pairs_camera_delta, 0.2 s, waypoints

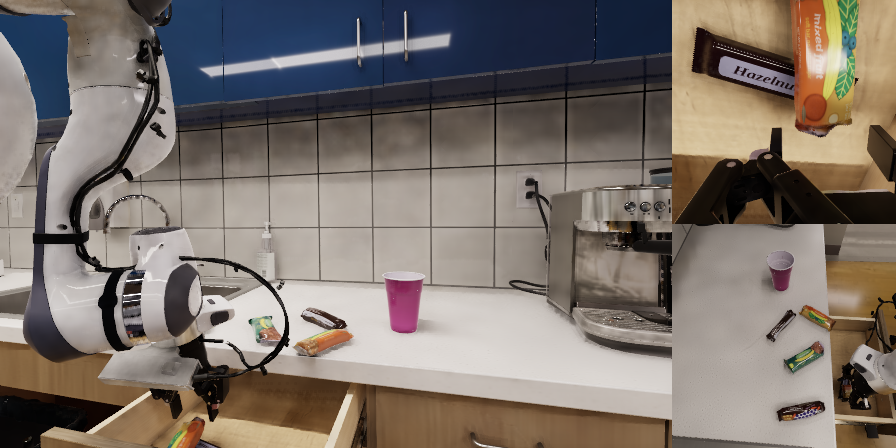R -251 338 584, 4 96 29, -99 0 12, 64. Camera 444, -1 -100 -3

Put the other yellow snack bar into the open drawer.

position x=+0 y=-82 z=-10 rotation rx=-2.9 ry=+4.9 rz=+1.0 grip=-1
